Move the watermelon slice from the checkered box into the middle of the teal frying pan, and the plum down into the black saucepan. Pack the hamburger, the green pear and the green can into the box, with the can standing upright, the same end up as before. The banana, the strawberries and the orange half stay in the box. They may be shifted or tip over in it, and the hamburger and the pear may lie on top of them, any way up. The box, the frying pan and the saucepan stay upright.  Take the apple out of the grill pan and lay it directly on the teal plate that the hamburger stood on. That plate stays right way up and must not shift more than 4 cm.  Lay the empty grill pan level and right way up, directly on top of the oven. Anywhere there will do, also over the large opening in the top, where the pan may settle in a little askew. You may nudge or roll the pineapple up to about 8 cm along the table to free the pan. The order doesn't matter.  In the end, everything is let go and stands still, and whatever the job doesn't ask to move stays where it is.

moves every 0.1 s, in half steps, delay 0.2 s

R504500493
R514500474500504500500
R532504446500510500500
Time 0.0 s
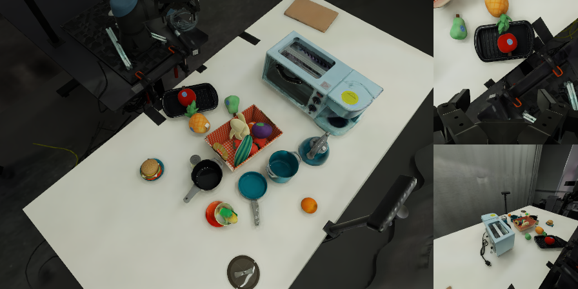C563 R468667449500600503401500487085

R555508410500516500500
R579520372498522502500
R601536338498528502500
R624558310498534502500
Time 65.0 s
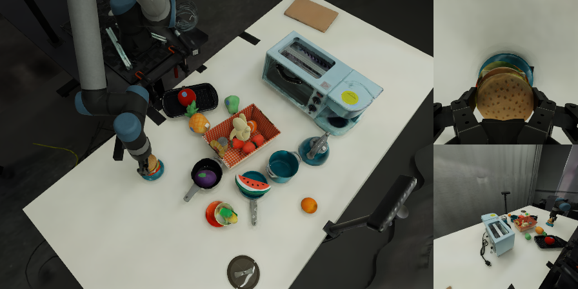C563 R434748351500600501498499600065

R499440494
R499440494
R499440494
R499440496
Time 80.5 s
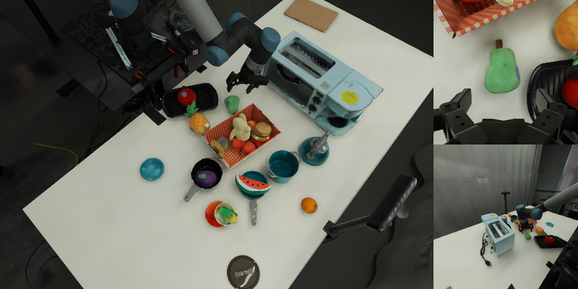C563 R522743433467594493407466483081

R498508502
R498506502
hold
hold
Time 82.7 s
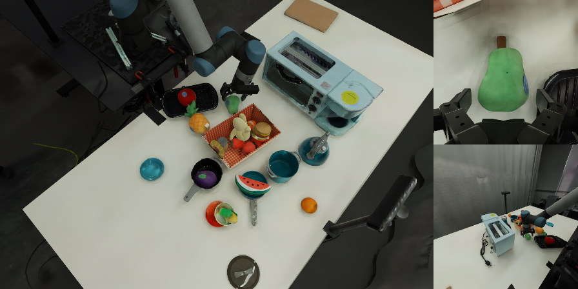C563 R518758433476597495405476481081

R498506498500500500460
R498504498500500500460
R500502498500500500460
hold
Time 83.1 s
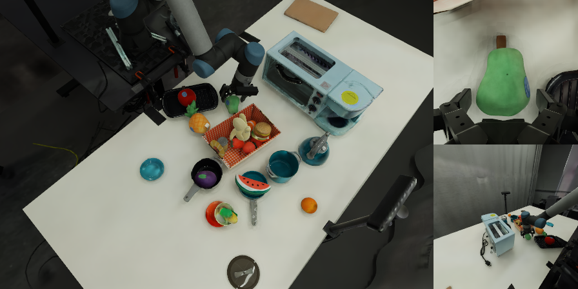C563 R518759432477597496405476481081

R500500500500500500460
R500500500500500500460
R500500500500500500460
R500498500500500500460
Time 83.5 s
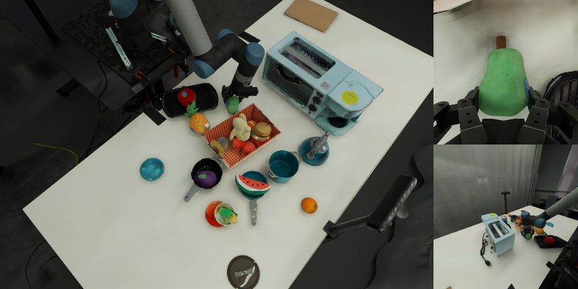C563 R517759432476597496405476481054

R500498500500500500460
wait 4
R504488501
R506476501
R510464502
R512456501
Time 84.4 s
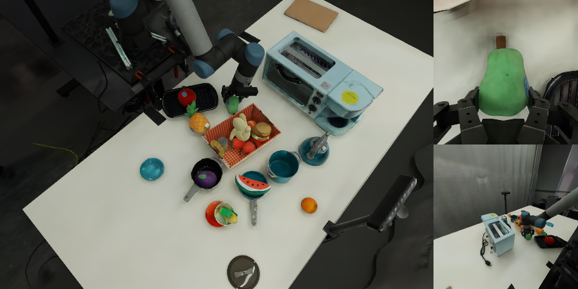C563 R517759433476597496405476481054

R514450501
R516448501
R516450501
R516450501
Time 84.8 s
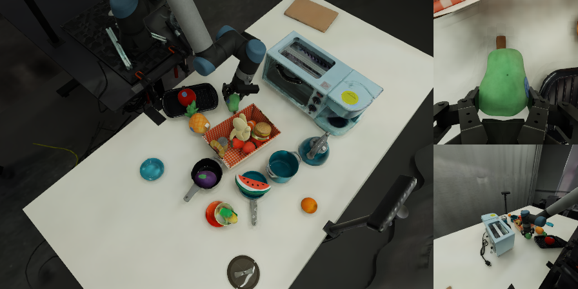C563 R518754433476597496405476481054

R516450501
R516448501
R516448501
R516446501
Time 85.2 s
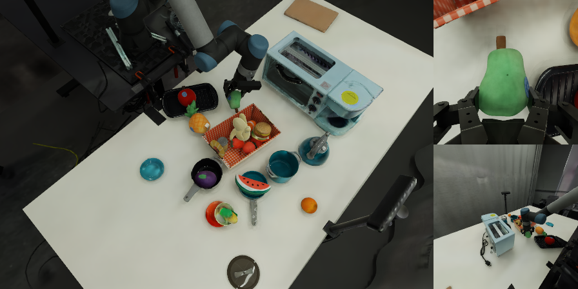C563 R519749433476597496405476481054

R516446501
R516450501
R516450501
R516450501
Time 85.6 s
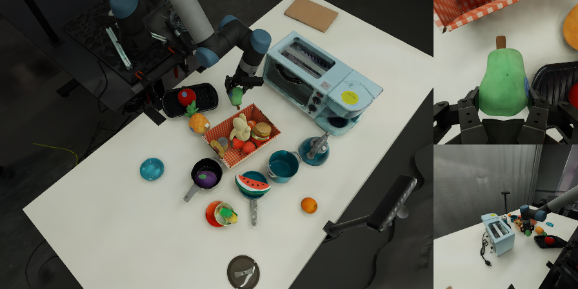C563 R521743433476597496405476481054

R516448501
R516448501
R516446501
R516446501
